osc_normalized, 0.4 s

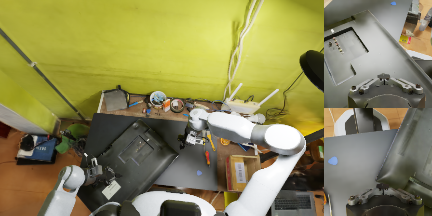R 356 -43 117, -24 20 -95, 20 97 15, 0. L 180 261 108, 14 -56 -82, -94 -34 7, 0. Camera 75 47 1252, 42 3 -91, 9 -100 1

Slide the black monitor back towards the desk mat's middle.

[0.087, 0.255, -0.041, 0.000, 0.000, 0.000, 1.00, -0.569, -0.030, -0.062, -0.232, 0.079, 0.545, 1.00]
